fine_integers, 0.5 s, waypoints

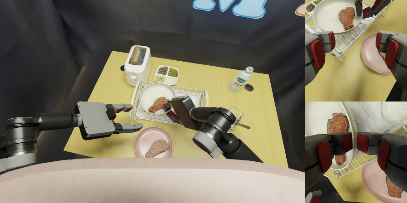R 420 -79 101, 43 30 -85, -70 -48 -52, 7. L 348 90 181, 33 -65 -69, -89 -46 1, 100. Base. Head 0 62. Camera 79 2 843, 47 0 -88, 0 -100 0
42022,-7930,10055,-23282,12262,-3424,732,34757,9049,18105,21895,-13244,9264,9970,0,0,0,-2,10813

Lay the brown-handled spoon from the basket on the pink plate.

41358,-8441,11614,-23795,12584,-3092,2805,42655,3932,17831,22893,-12803,9018,10292,0,0,0,-1,10802
